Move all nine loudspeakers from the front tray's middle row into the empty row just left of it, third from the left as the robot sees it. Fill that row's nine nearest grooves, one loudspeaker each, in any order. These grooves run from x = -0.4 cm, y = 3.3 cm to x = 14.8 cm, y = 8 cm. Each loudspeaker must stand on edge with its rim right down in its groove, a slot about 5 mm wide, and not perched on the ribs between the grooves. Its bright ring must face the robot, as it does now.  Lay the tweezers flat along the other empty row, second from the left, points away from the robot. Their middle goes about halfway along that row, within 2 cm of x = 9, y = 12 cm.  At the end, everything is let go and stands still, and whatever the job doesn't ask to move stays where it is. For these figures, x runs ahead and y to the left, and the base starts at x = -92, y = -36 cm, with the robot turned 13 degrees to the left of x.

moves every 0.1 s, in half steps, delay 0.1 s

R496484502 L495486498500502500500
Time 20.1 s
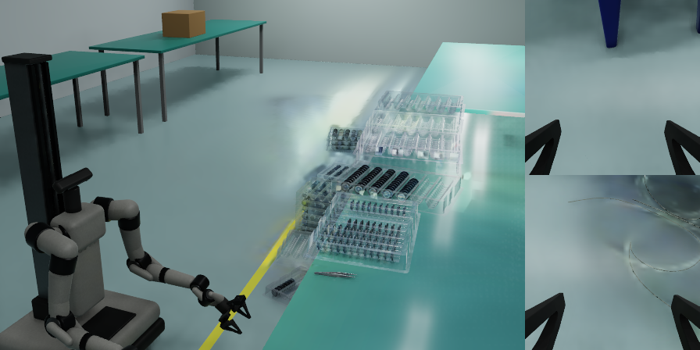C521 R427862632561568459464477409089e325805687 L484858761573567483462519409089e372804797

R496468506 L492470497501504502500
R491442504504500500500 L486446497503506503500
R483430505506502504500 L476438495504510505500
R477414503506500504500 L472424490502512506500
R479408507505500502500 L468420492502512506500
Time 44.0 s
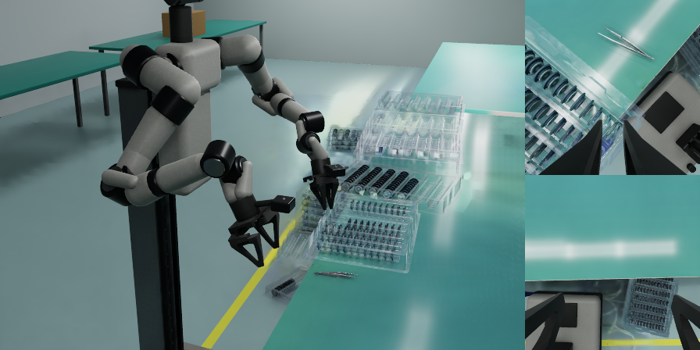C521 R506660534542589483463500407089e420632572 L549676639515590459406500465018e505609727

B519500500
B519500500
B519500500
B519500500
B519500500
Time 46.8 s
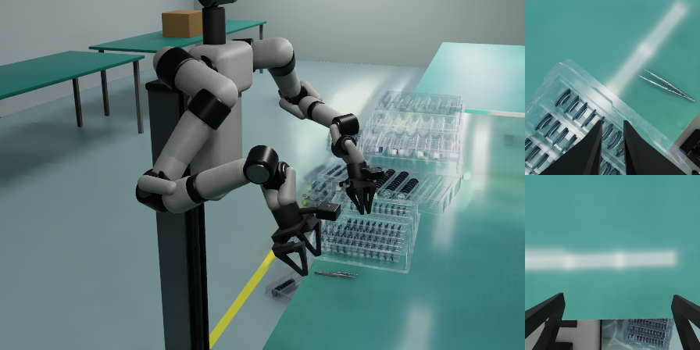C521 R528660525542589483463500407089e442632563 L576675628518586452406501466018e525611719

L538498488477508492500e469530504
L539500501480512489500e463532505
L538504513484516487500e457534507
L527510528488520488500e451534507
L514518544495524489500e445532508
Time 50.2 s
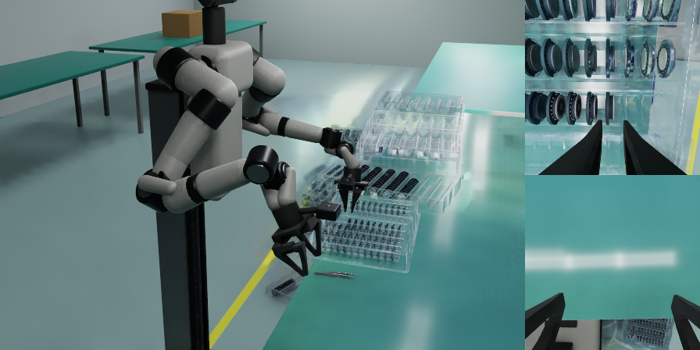C521 R528660525543589483463500407089e442632563 L570699684492597476405500532018e490626724

L504512500
L503510497
L505502496
L507496497
L506496498
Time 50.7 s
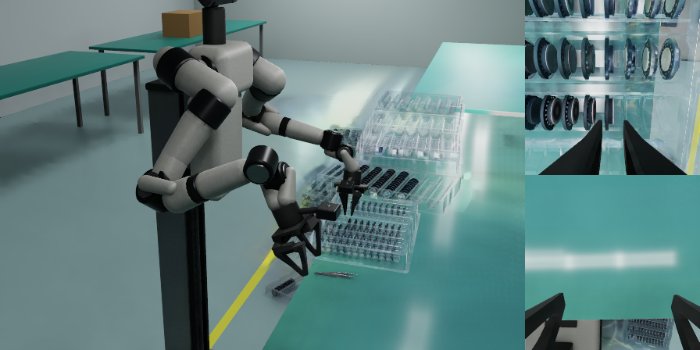C521 R528660525543589483463500407089e442632563 L570701684492597476405500532018e491626725

L506496498
L506496498
L503498497
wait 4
L503504501
L505510502
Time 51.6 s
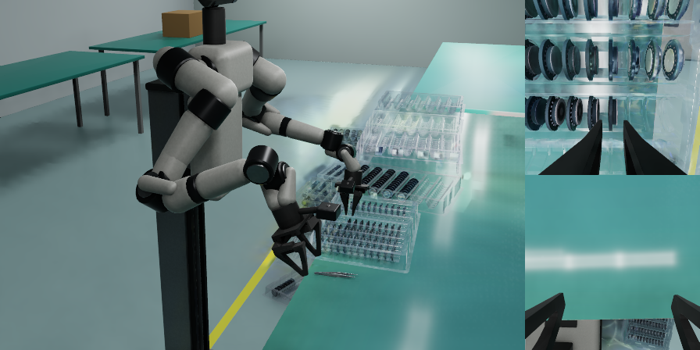C521 R528660525543589483463500407089e442632563 L571701683492597476405500532018e492626724

L505508502
L504506498
L501508497
L499508498
L498502496500500500495
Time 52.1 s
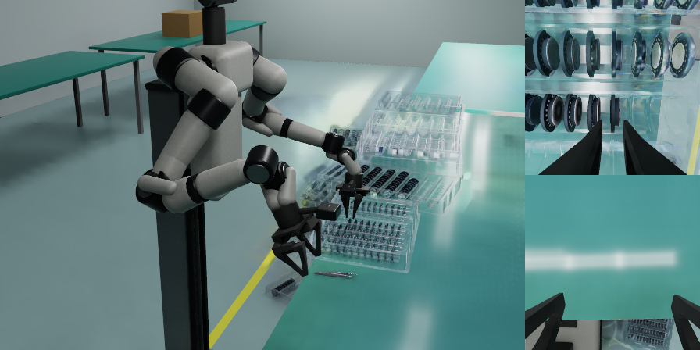C521 R528660525543589483463500407089e442632563 L572704684492597477405500531018e493626724

L500498496499500498495
L500500494499500498493
L498502496500502500495
L496502495
L501500497
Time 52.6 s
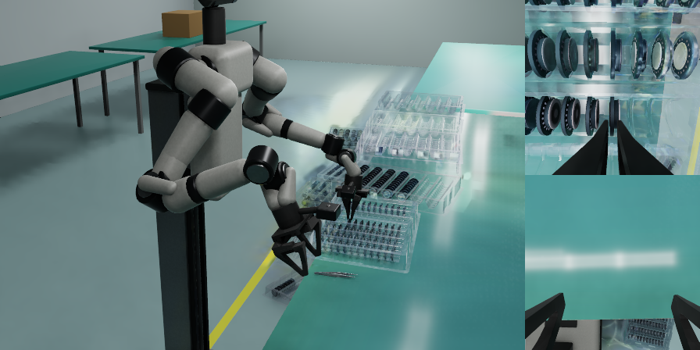C521 R528660525543589483463500407089e442632563 L572705684492597478405500531006e493626724

L499500498498500501495
L499500498497500499495
L498498496
L498498496
L498498496
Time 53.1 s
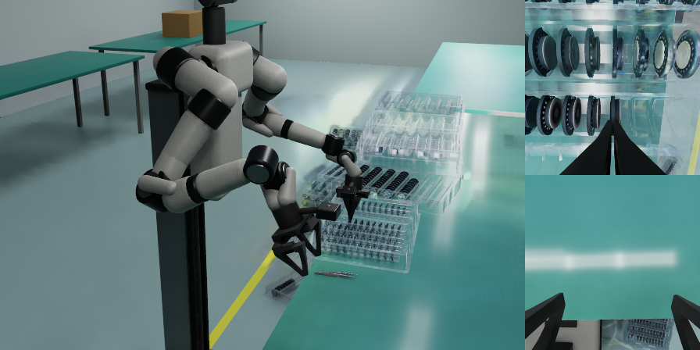C521 R528660525543589483463500407089e442631563 L572705684493597478405500531002e494626724

L498498496
L498498496
L498498496500500500506
L498498496
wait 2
L498472501
L498446501
